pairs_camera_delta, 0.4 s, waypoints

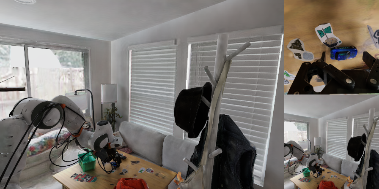R -188 476 1152, 14 89 43, -71 -21 67, 87. Camera 650, 3 -99 -14

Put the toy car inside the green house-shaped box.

position x=+0 y=+1 z=+1 rotation rx=+0.4 ry=-0.6 rz=-0.5 grip=+1
